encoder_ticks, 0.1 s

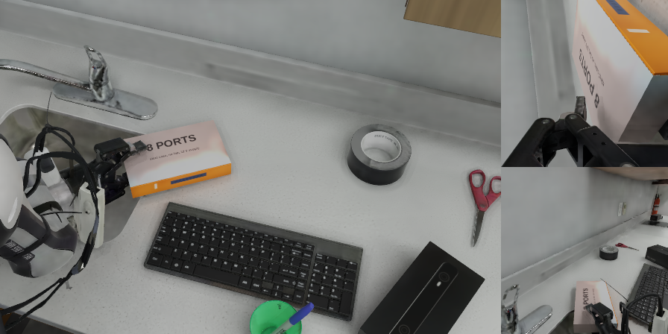R joints 17 21 13 -136 -115 115 67, 582 128 31, 84 -45 -31, -27 15 -95, 62. Camera 76 -250 808, 57 17 -80, 28 -96 0
2240,2289,2195,501,739,3356,2807,62

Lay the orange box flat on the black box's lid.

2273,2288,2196,479,733,3264,2833,46
